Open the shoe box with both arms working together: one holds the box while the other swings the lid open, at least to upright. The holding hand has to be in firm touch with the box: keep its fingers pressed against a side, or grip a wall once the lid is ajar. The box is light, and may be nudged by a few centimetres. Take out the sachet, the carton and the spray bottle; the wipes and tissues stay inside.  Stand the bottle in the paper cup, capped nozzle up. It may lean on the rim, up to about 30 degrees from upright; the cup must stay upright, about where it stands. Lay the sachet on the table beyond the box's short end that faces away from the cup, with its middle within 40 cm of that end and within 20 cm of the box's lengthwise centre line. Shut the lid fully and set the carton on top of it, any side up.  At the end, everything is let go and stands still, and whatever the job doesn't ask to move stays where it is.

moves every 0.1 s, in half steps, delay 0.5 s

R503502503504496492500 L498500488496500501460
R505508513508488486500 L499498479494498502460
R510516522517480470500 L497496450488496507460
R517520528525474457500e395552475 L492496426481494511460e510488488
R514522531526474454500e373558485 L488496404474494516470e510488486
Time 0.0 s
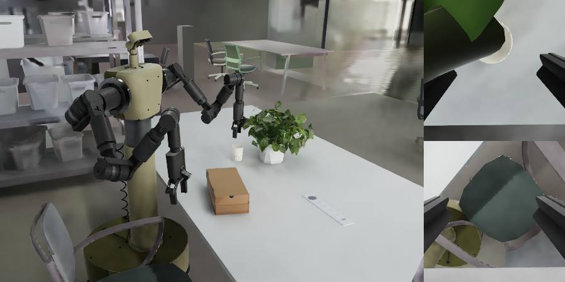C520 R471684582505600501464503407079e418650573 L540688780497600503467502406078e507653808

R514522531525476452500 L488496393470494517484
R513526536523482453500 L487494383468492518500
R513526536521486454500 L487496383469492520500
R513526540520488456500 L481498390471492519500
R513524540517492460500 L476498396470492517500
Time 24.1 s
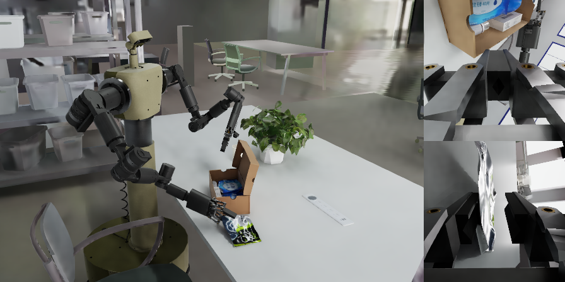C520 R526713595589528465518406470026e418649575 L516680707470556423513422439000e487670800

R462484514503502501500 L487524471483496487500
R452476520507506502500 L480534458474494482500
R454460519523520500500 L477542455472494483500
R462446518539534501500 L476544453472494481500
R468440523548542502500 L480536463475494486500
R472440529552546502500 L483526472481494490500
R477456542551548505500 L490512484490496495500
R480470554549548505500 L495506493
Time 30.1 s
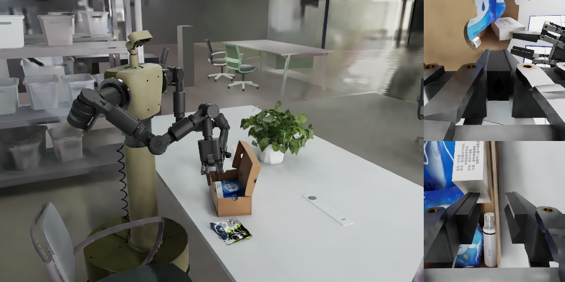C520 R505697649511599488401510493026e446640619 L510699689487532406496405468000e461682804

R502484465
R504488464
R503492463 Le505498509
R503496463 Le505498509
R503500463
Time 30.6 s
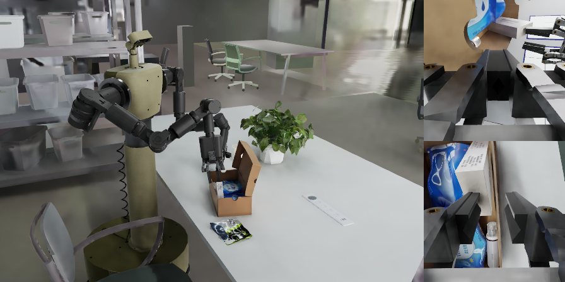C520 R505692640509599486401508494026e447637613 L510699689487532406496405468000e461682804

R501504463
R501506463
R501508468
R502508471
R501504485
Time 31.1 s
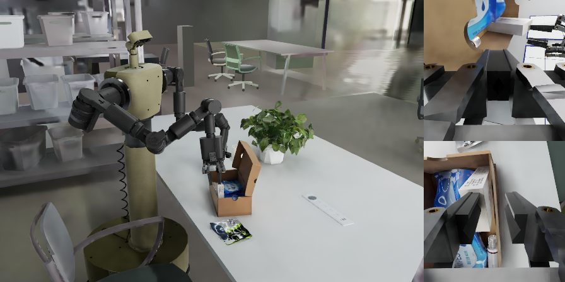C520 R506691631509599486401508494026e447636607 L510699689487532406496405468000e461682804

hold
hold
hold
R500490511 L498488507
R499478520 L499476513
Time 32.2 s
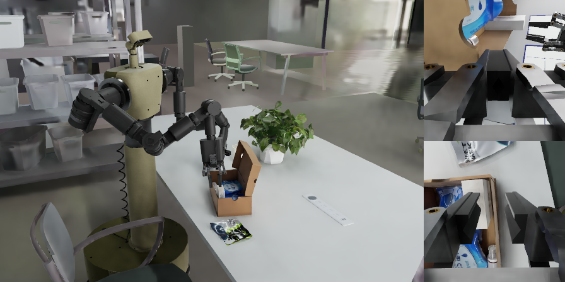C520 R507689629510599487401509494026e446637606 L510696691487532406489406469006e462682807

R496506529 L496486529502538437500
R499504509 L495486532506542440500
L498484535506546442500e579464511
L499482537509552443500e585456505
L500480540508556448500
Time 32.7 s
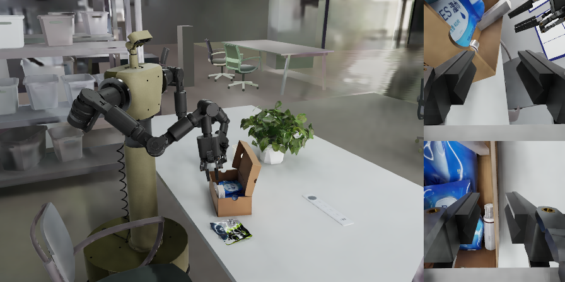C520 R503694653511599500401511491026e445641614 L508692698483536408432428485044e468679815

L501478542507560450500
L501480538506558457500
L502480535505554462500
L501484525504538475500
L501490515501522487500
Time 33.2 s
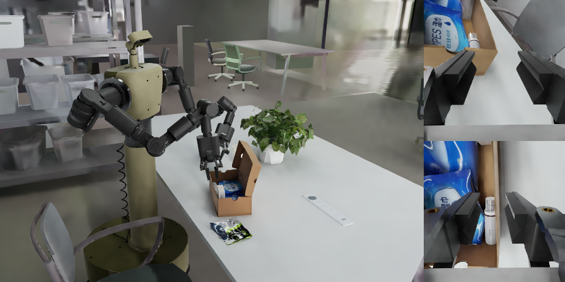C520 R504694654512599500401512491026e445641615 L506688709465556425406479527044e489668818

L500496506500510494500
Re501494491
Re501494491
hold
hold
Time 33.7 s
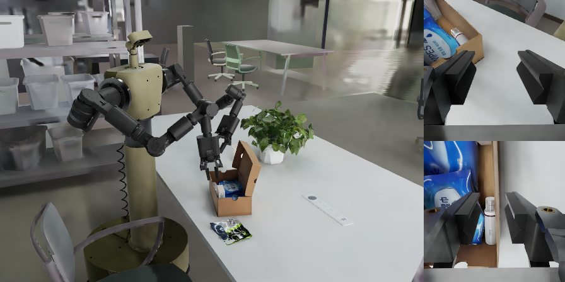C520 R504694654512599500401512491026e445641615 L507684715457568440419500558044e504657815

hold
hold
R500512500
R500526500
R501546502
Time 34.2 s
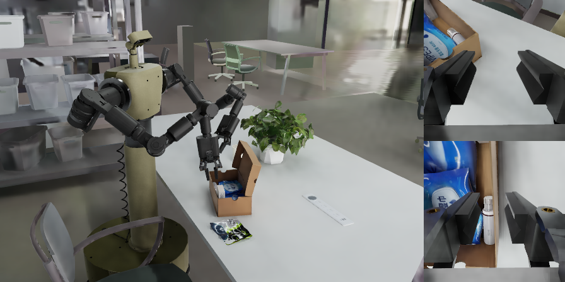C520 R503695655512599501401512490026e445642615 L506684716457568441419500559044e504656815

R501560502
R501564502
R501564502
R499556503
R499550503
R500540500
R500534500
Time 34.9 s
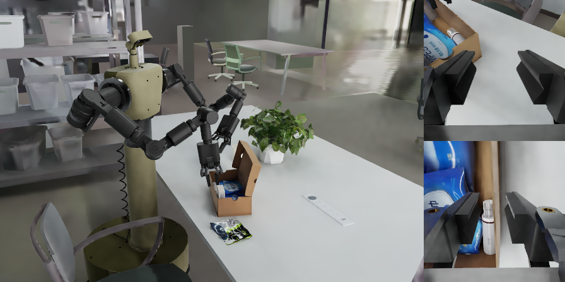C520 R504706655512599501401512491026e442646615 L506684716457568441419500559044e504656815

R499528503
R498522507
R499512513
R498504522
R499492520
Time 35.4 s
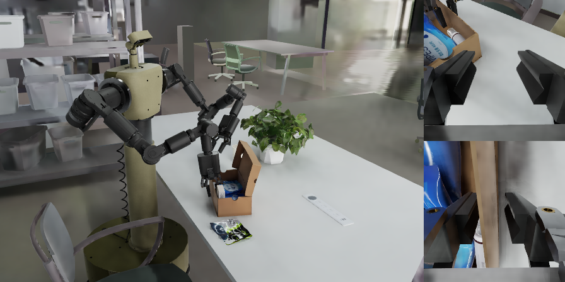C520 R504718655512599501401512491026e439650616 L506684716457568441419500559044e504656815

R499484515
R500472511
R498466507
R501462508
R500462513
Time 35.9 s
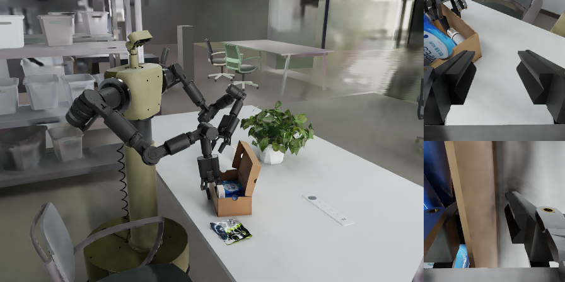C520 R504721658512599500401512491026e439651617 L506684716457568441419500559044e504656815

R499464515
R498466518
R499468520e516478503
R499468522e516476503
R498470524
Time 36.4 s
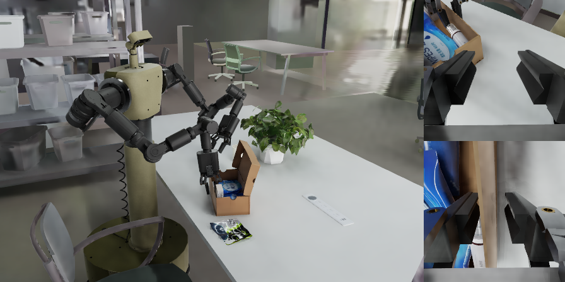C520 R503713661511599500401511491026e441648619 L506684716457568441419500559044e504656815

R497472527
R497476531
R497478533
R498482535
R496484536
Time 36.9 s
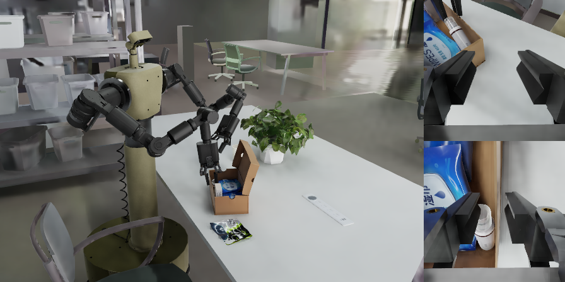C520 R503704667512599500401512491026e445643623 L506684716457568441419500559044e504656815

R496486536e510478516
R497488537e510476516
R497490537
R496494540
R497496533
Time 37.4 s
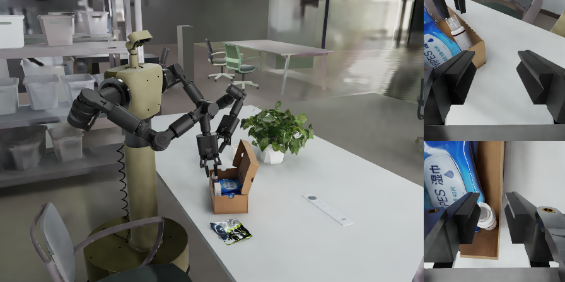C520 R503698674512599500401512491026e447639628 L506684716457568441419500559044e504656815

R498498529
R497500516
R500500504e506490493
Re505492490
hold
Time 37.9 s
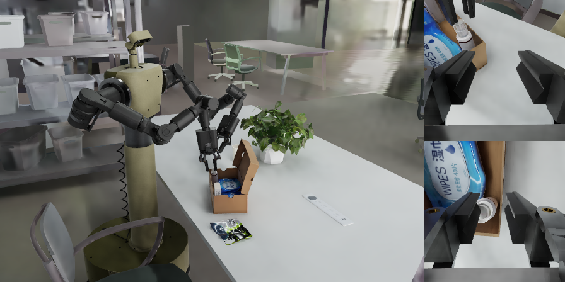C520 R502696685513599501401513491027e448635633 L506684716457568441419500559044e504656815

hold
hold
hold
hold
R499488496 L501502485500502500500
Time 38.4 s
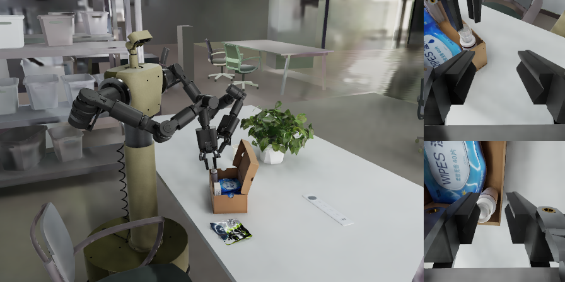C520 R502696687513599501401513490027e449633635 L506684716457568441419500559044e505656813

R499478492 L502504470502504499500
R507474455490500502521 L504506437503510497500
R513474420482502502521 L507508410503514497500
R517476396476506505516 L504504419503512497500
R519480384472506506500e518454474 L502502437503508497500
R520480382470506505500 L502500465
R520480380470506505500 L502498489
R518482393474506503500
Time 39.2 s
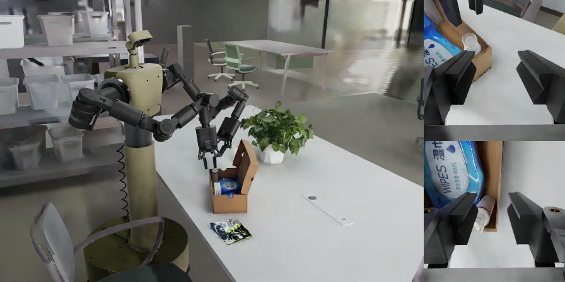C520 R502691675510599492401509490046e451628632 L507687702453571447424500565044e508652804

R515484409476504505500
R509488439484502504500
R508492463492502501500
R505496483
hold
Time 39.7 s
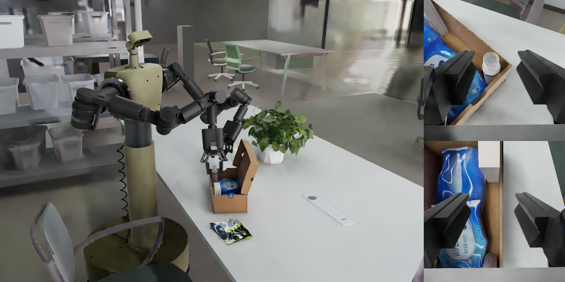C520 R507687645504594466400502494047e454620627 L508687696453572449426500567044e510649794

hold
hold
L496510495
L495518491
L493528486
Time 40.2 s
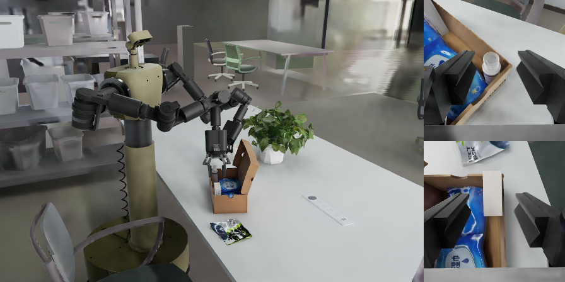C520 R508686638502592461400500495047e455617626 L508687696453572448426500567044e510649794

L491534482
L489534481
L489534481
L493526486500500500460
L495516491500500500460
L497508497500500500468
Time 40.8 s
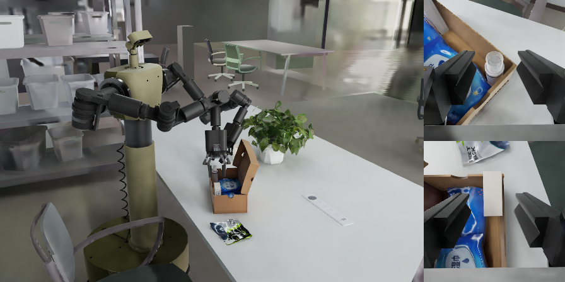C520 R508686638502592461400500495047e455617626 L507692693454572448426501567044e509650792

L500502500500500500482
L500502500500500500482
L500502500500500500482
hold
hold
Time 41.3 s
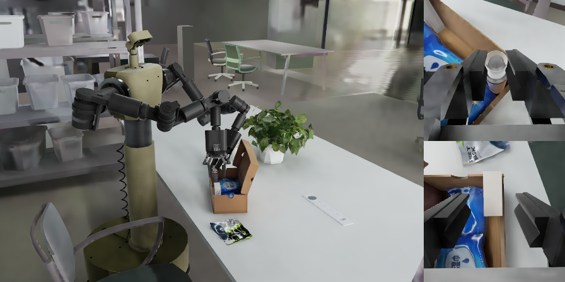C520 R508685638502592461400500495047e455617626 L505697690454572448426501567019e507652790

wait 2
L501488502
L501476502
L500446500
L500420500
R500502500 L502408499
R499504498 L500406500
R500514494 L510422522500496500490
R501524487 L518440542500492500490
